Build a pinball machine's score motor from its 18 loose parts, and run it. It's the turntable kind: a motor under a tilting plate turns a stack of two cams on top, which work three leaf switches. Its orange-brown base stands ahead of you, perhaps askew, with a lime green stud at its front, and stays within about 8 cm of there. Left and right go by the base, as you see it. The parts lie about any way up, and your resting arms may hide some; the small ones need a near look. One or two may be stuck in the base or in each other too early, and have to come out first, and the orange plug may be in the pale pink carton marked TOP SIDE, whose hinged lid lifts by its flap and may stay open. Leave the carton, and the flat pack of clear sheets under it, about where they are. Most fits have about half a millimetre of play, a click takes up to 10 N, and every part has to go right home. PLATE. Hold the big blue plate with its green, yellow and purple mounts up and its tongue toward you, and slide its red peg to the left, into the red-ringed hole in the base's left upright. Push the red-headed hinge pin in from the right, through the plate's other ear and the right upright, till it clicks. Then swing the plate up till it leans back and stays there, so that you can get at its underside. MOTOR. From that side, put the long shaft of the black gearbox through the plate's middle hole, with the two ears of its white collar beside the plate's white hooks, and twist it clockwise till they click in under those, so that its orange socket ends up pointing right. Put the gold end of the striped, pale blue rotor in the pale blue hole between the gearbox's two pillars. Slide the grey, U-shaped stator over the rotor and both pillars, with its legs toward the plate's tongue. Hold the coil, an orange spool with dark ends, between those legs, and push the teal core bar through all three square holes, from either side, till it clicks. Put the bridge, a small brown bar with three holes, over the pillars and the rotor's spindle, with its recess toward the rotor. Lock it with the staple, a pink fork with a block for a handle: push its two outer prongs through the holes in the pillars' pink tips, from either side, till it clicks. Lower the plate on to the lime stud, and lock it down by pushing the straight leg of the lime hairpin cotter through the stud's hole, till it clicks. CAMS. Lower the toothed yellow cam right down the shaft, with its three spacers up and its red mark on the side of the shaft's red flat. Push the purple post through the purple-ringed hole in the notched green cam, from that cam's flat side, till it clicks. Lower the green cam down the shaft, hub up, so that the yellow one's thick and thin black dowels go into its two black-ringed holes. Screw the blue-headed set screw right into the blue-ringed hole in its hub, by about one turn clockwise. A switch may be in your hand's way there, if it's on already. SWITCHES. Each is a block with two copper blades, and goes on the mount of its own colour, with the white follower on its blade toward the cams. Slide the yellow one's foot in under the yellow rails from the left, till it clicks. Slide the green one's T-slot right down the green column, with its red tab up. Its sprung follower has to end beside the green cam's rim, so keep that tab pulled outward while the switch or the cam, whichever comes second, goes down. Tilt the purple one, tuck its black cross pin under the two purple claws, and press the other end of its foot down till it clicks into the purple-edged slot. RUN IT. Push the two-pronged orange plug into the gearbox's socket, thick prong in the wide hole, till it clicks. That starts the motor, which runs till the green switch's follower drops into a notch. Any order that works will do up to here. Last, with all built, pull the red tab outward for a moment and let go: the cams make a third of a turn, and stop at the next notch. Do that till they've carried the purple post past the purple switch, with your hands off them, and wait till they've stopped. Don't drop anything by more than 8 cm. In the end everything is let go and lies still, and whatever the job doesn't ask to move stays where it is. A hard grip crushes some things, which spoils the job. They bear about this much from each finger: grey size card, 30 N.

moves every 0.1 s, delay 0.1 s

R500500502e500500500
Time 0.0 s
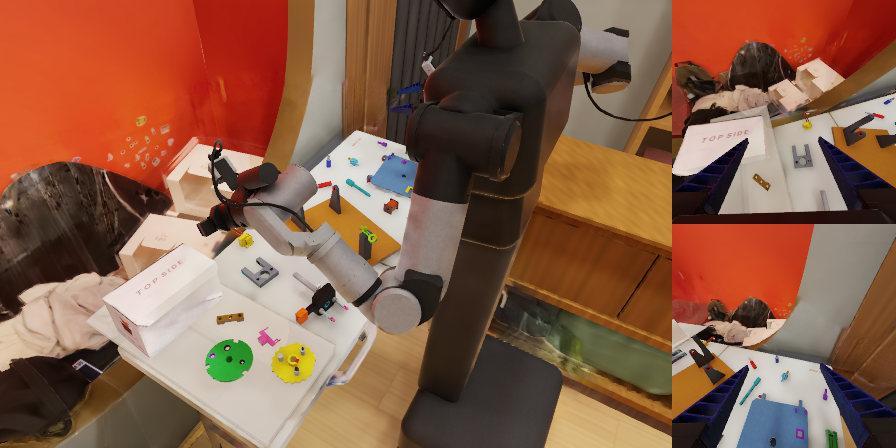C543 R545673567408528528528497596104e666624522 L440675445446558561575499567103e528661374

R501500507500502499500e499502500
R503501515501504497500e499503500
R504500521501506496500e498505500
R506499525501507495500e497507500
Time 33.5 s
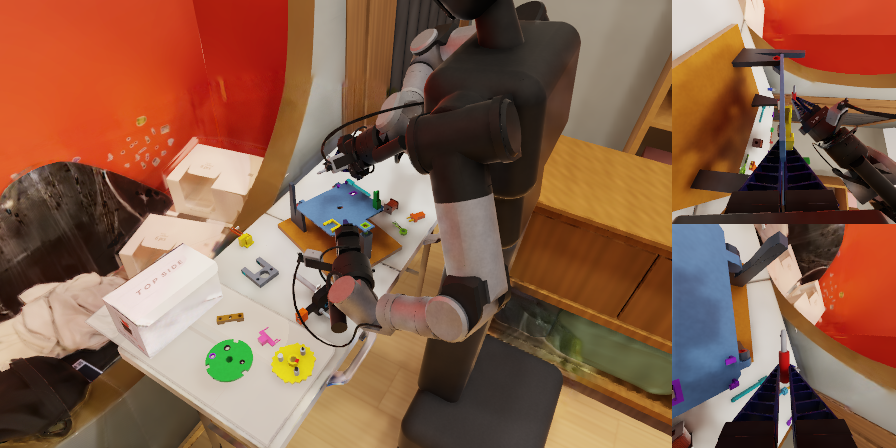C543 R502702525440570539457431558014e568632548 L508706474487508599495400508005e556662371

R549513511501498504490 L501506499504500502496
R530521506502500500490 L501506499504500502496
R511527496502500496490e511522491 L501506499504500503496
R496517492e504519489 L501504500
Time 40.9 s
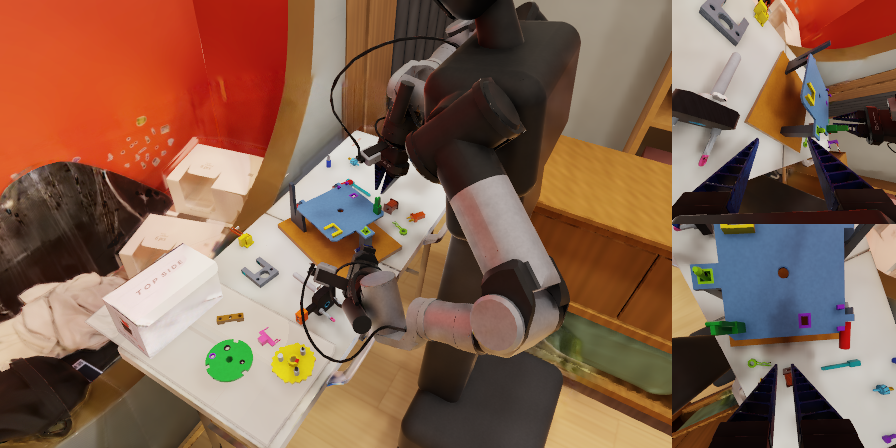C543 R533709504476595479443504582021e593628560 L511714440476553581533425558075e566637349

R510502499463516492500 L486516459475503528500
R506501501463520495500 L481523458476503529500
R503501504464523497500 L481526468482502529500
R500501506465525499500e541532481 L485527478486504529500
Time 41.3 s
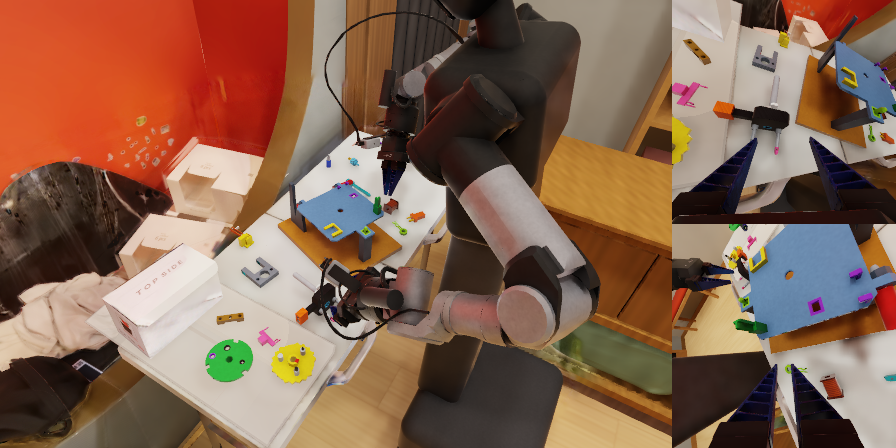C543 R537709501476572435463555574021e608628562 L503721423452562562559471575077e572631347

R498502507466527499500e539540473 L494522496492506521500
R497502505465529500500 L499515509496506515500
R496505503465530499500 L499509512499504509500
R497508499464530497500 L499507510500502505500
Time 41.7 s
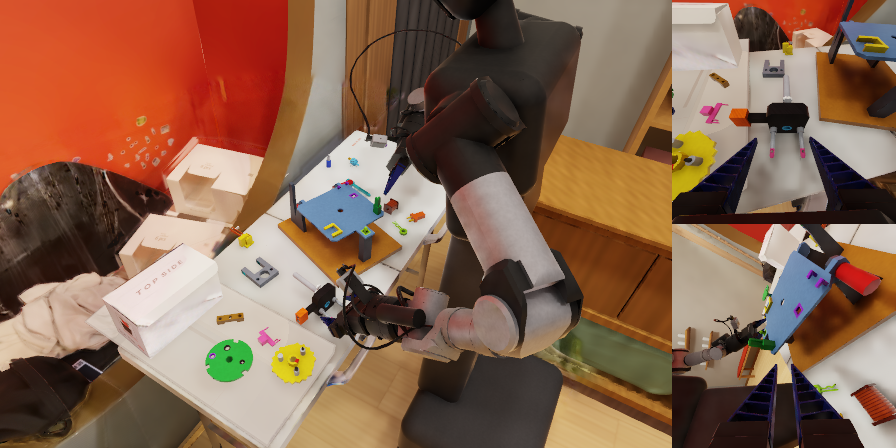C543 R536708501447532422486588546021e622643550 L500728421438552559568499573077e567635348

R495509491468525496500 L498503506
R493509486471520496500e504535450 L499501503
R491504486481512498500e499525462
R491504489490507498500
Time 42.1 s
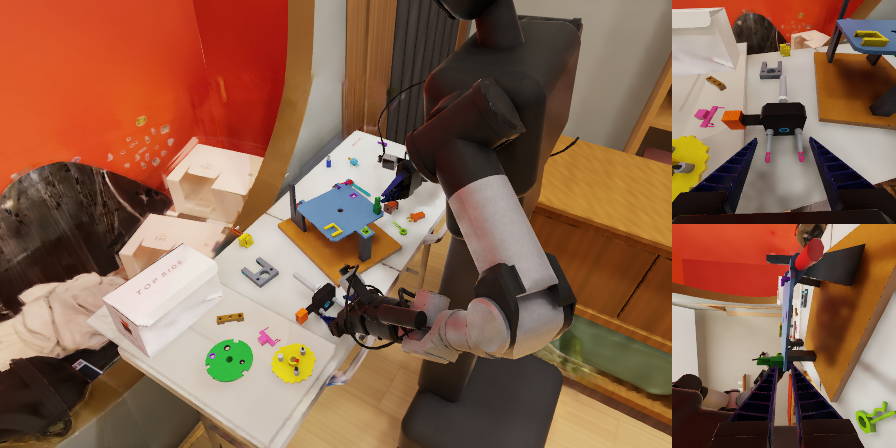C543 R533710496424502435498600506021e626657533 L499730423437551559569501572077e566638349

R494501497496503499500
R499501498
hold
hold
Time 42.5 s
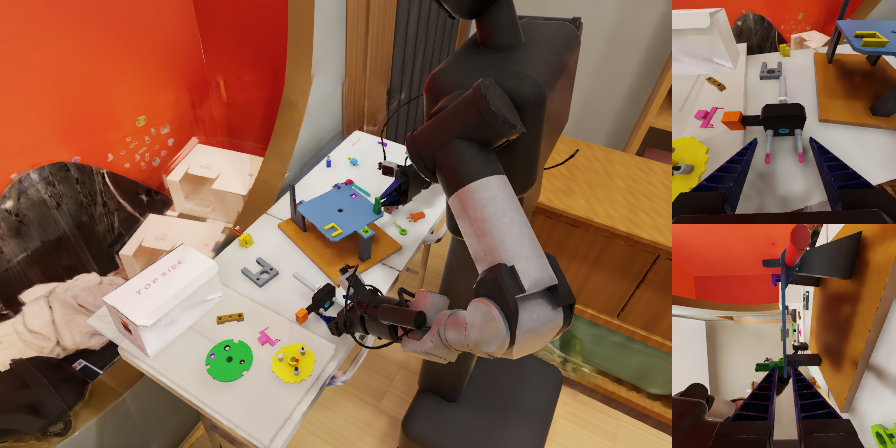C543 R531711494421500439499600500021e625660528 L499729423437550560569501572077e566638349

hold
R496501497
R491501493
R487500489
R486500488
R489499490e493507490
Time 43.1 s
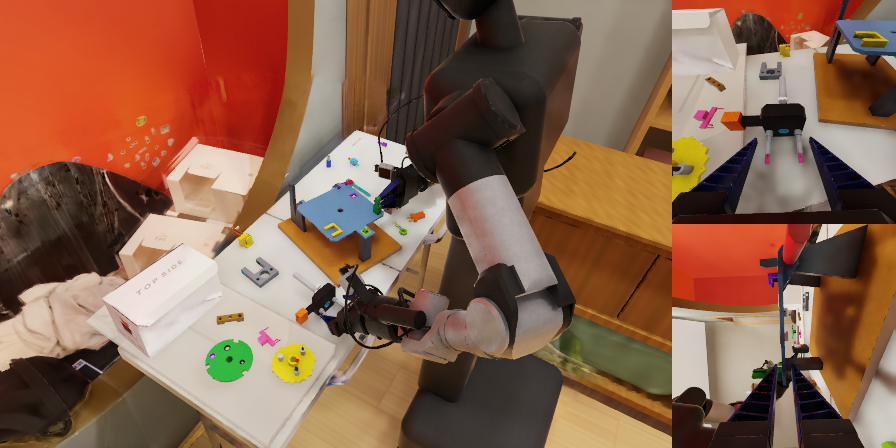C543 R527711492421500439500600500021e624661527 L499729423437550560569501572077e565638349

R493500493e495506490
R496499499
R499500499
R499500499500500501484
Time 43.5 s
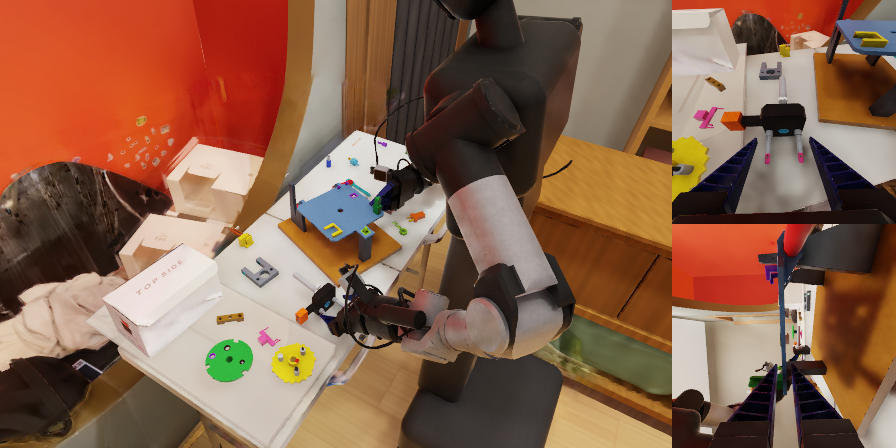C543 R525711490421499439500600500021e622663524 L499729423437550560569501572077e565638349

R499500500500500501484
R499500501500500500493
hold
hold
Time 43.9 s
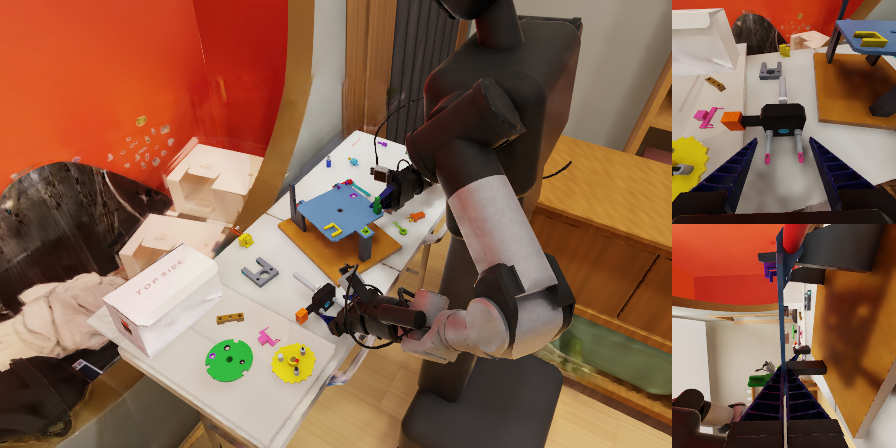C543 R525711489421499438499600499005e622663524 L499729423437550560569501572077e565638349

hold
R500500501500500500507
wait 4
R499493501495500497500
R498486502491500493500
R496478504486500488500
R495473506481501486500
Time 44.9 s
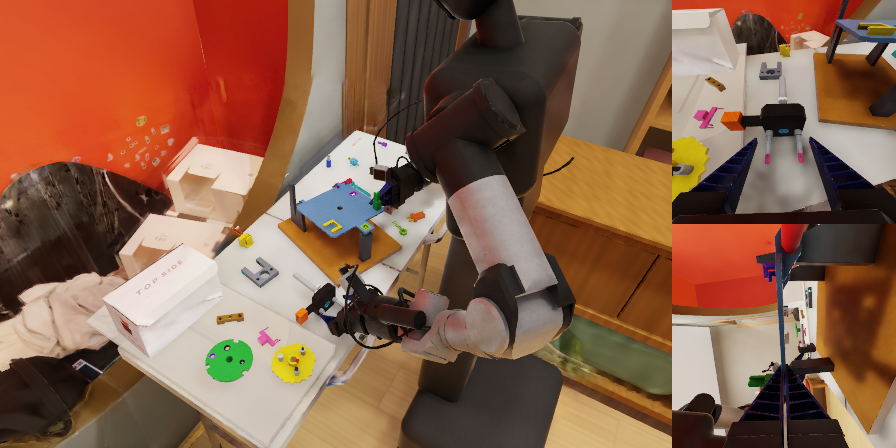C543 R525707490422499438507599489005e624661526 L499729423437550560569501572077e565638349

R493472508480501485500
R493474509481500485500
R491475512481500485500
R490477513481500485500
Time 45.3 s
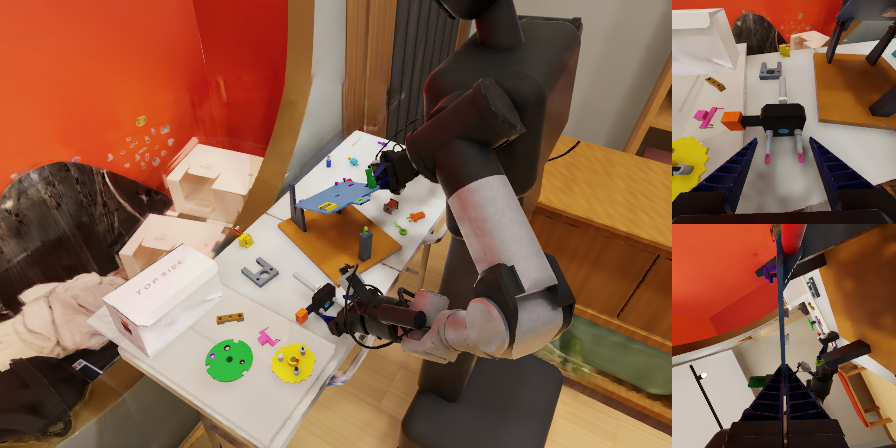C543 R522695494421498439528588461005e626657533 L499729423437550560569501572077e565638349

R489480514481499485500
R488481515481499485500
R486484517481500485500e493495510
R486486518481500485500e492497508
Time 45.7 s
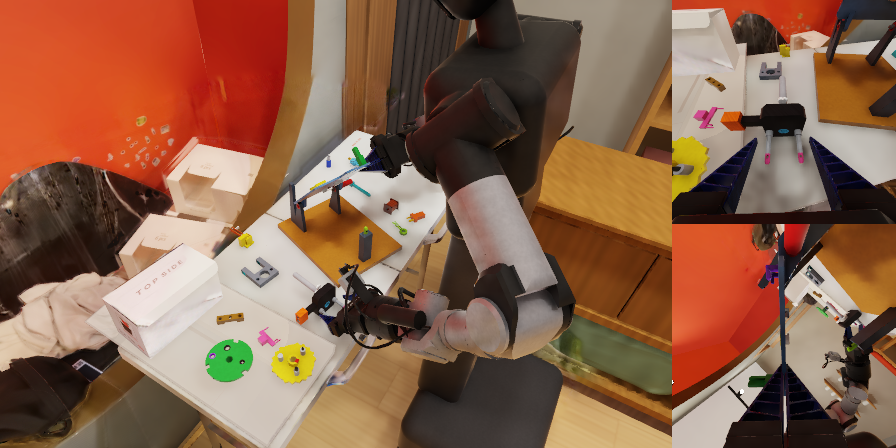C543 R517686500420498439546564438005e624653540 L499729423437550560569501572077e565638349

R485488520481500485500
R484490521481499485500
R483494521481499485500
R483496521480499485500e483501503
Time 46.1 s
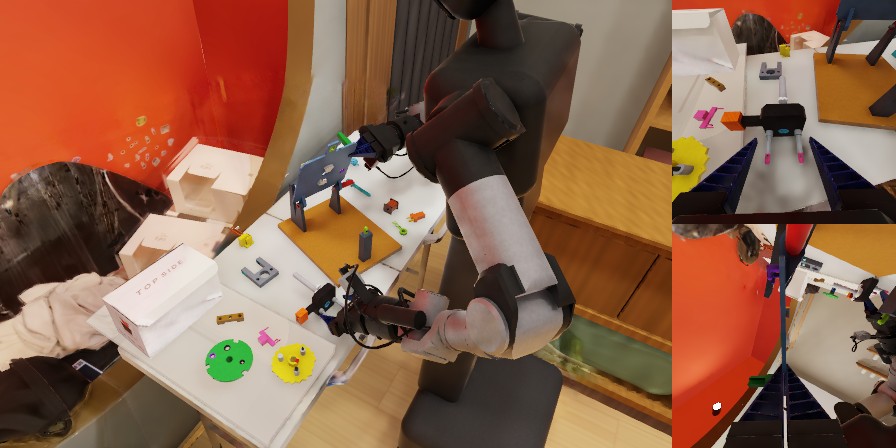C543 R510681509420499440557531424005e619651544 L499729423437550560569501572077e565638349

R484499521480500485500e483504499
R483501522481500485500
R485503519483500487500
R487505515486500489500
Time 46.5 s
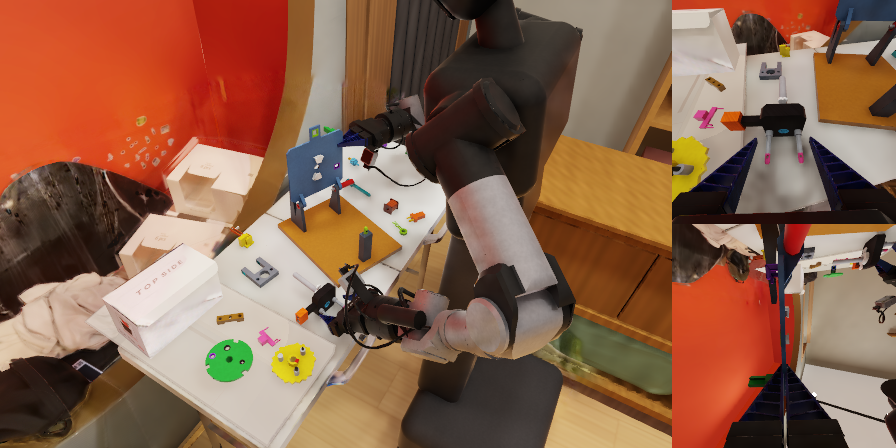C543 R503680519420499440560495420005e612651546 L499729423437550560569501572077e565638349

R491505510489499492500e486506494
R494504506493499495500e490507492
R497502503496500498500
hold
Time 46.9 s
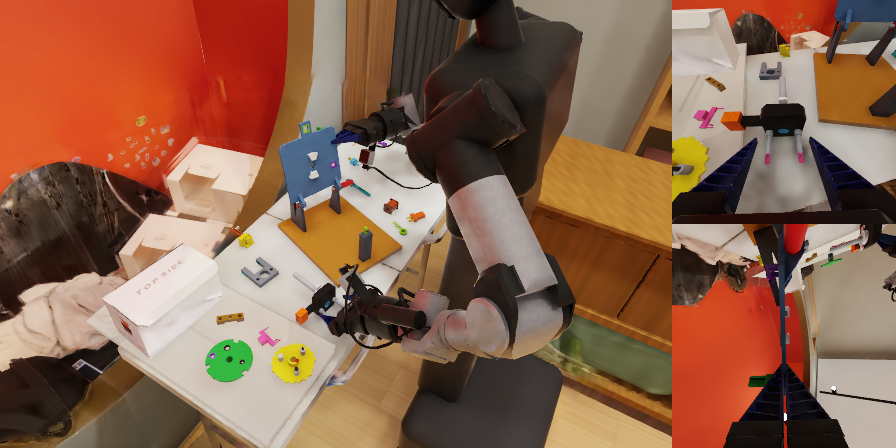C543 R499681523420499440559478422005e606652545 L499729423437550560569501572077e565638349

hold
hold
hold
hold
R501501499500500500516
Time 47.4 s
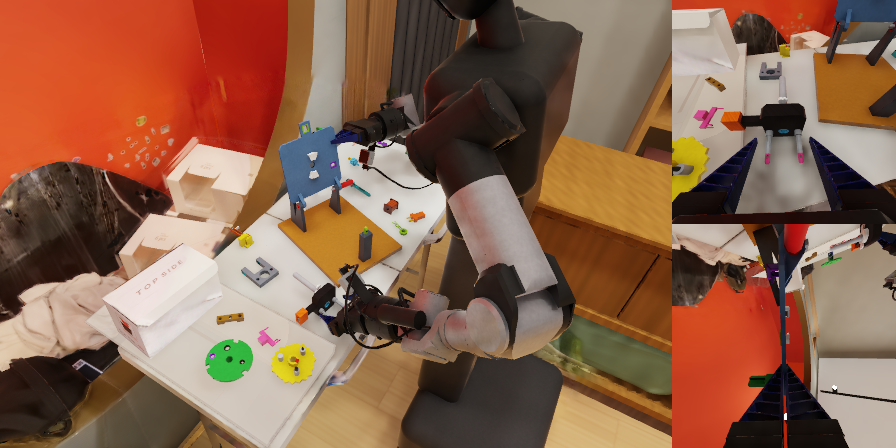C543 R499681523420498440559477422005e606652545 L499729423437550560569501572077e565638349

R501501499500500499516
R501501499500500499510
hold
hold
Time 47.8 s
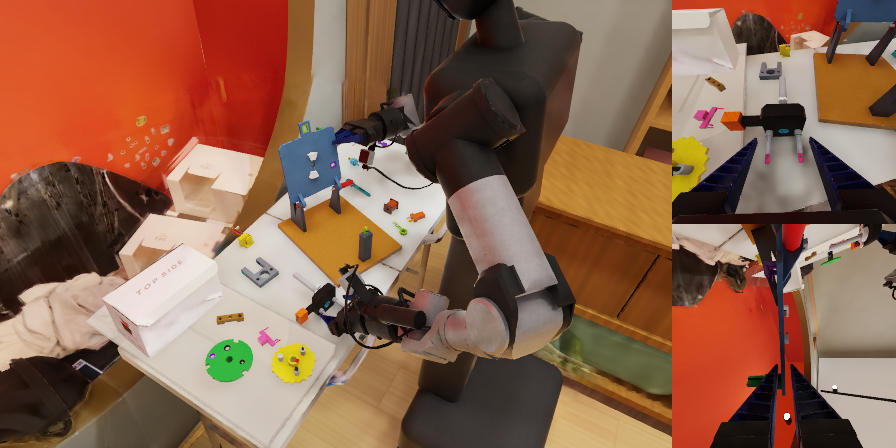C543 R499681523420498440559477422020e606652545 L499729423437550560569501572077e565638349

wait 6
L496503504
L492506508
L488508511
L486510511
